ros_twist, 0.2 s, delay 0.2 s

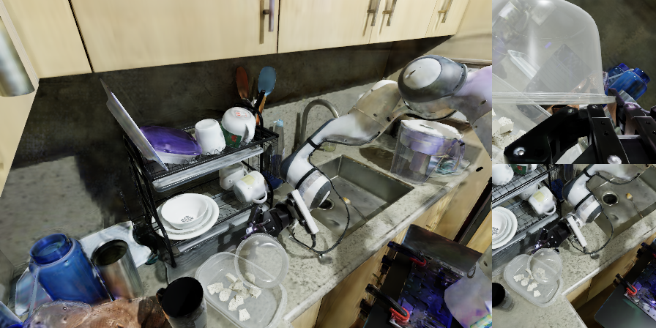R 510 265 147, 5 99 13, 71 -12 70, 11. Camera 212 598 659, 57 -64 -52, -75 -66 -1

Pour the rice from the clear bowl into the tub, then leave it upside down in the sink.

twist: {linear: {x: -0.001, y: -0.129, z: -0.025}, angular: {x: -0.04, y: 0.34, z: -0.19}}
gripper: {position: 0.000}
